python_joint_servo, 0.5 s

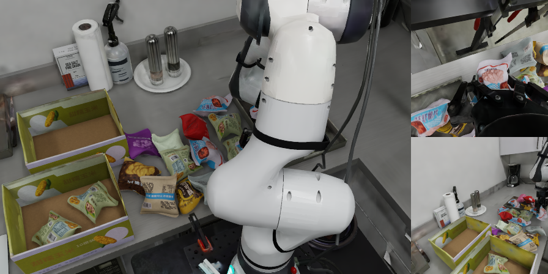R joints -32 27 1 -140 23 149 -34, 344 -176 88, -13 33 -94, 33 90 27, 76. Camera -301 267 1103, 59 -25 -76, -40 -92 -1
arm.servo_j([-0.562, 0.465, 0.011, -2.448, 0.393, 2.604, -0.592])
arm.gripper.move(0.076)

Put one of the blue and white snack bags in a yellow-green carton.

arm.servo_j([-0.439, 0.340, 0.069, -2.475, 0.407, 2.540, -0.410])
arm.gripper.move(0.075)
